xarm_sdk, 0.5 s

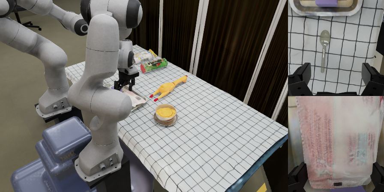R 327 67 41, -13 -7 -99, -99 0 13, 78. L 278 254 190, 0 0 -100, -100 -8 0, 68. Camera -280 -839 862, 51 60 -62, 77 -64 0
right.set_servo_cartesian([326.6, 67.1, 40.7, 172.7, -4.0, -89.3])
right.set_gripper_position(778)
left.set_servo_cartesian([278.1, 253.7, 189.6, -179.9, 0.1, -85.6])
left.set_gripper_position(678)

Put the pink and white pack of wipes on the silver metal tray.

right.set_servo_cartesian([329.3, 62.8, 48.2, 174.3, -5.0, -89.1])
right.set_gripper_position(383)
left.set_servo_cartesian([278.2, 253.7, 189.6, -179.9, 0.1, -85.6])
left.set_gripper_position(676)
